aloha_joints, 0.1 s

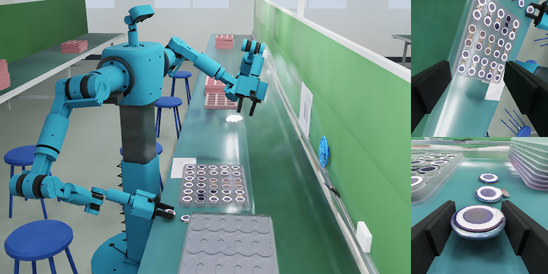R joints 100 -43 -7 101 -79 -63 -59, 288 -296 21, 87 35 -34, 37 -93 1, 48. L joints -146 -81 133 -102 -73 113 -25, 460 189 324, -13 -37 -92, -74 -58 34, 58. Camera 938 -1680 900, -32 88 -34, 94 34 0
[-2.554, -1.415, 2.314, -1.776, -1.281, 1.974, -0.429, 0.81, 1.741, -0.751, -0.127, 1.767, -1.381, -1.091, -1.034, 0.67]

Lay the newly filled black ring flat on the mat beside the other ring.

[-2.547, -1.420, 2.317, -1.779, -1.275, 1.967, -0.425, 0.80, 1.741, -0.756, -0.129, 1.754, -1.389, -1.095, -1.020, 0.60]
